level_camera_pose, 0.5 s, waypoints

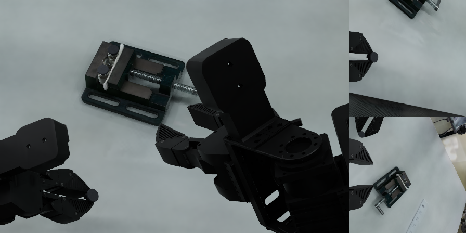R 10 545 281, -42 71 57, 81 0 59, 38. L -135 688 238, 42 89 19, 21 11 -97, 11. Camera 772, 0 88 47, 100 0 0
R502636320458571557581500559038 L466672310542589519521511403011

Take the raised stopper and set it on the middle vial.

L479662318569560540544509411000
